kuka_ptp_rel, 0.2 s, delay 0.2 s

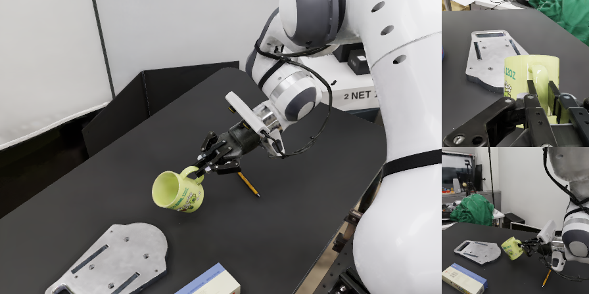R joints -39 56 -4 -98 67 99 19, 527 -188 143, 38 85 -36, 92 -37 9, 18. Camera 58 344 851, 45 -59 -67, -80 -60 0

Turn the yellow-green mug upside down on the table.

PTP_REL {A1 -1.41, A2 -0.13, A3 1.60, A4 -0.26, A5 -0.80, A6 1.05, A7 -21.41}
GRIP(0.1)
